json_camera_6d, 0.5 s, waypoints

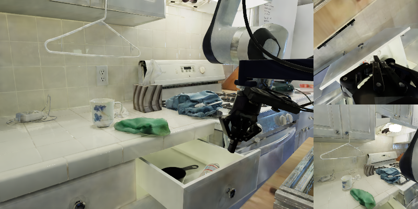R 216 126 610, -28 95 13, -95 -26 -19, 1. Camera 249, 0 -98 -20
{"arm": {"position": [0.216, 0.126, 0.610], "rotation": [0.145, 0.174, -0.974, -0.948, -0.256, -0.187], "gripper": 0.001}}

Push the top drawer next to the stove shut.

{"arm": {"position": [0.258, 0.176, 0.626], "rotation": [0.545, 0.251, -0.800, -0.800, -0.129, -0.586], "gripper": 0.000}}
